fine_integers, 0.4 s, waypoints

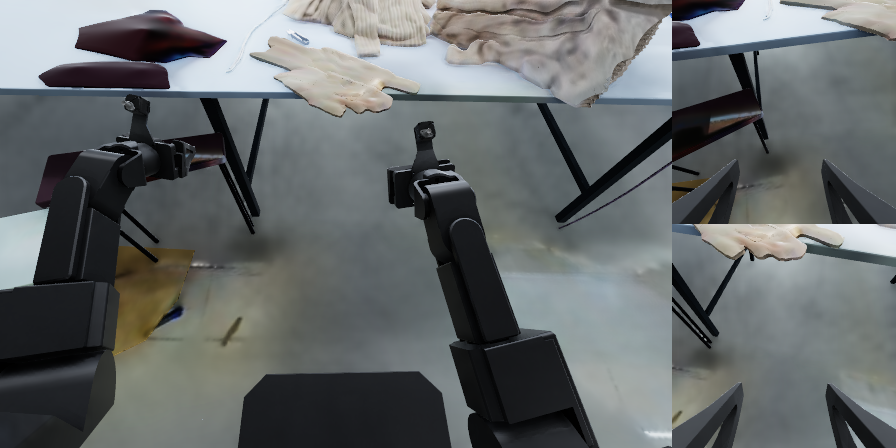R 604 -125 55, 81 7 -58, 13 -99 5, 64. L 675 346 58, 82 -15 -55, -20 -98 -3, 64. Base. Camera 220 27 507, 51 -1 -86, -2 -100 0
60398,-12462,5496,-27708,-2180,-14416,6422,67476,34620,5837,26931,-2889,14577,6419,0,0,0

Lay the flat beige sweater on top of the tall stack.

60320,-5893,8448,-27063,-2517,-14003,5535,70497,39947,8970,26500,-3348,14159,5574,0,0,5
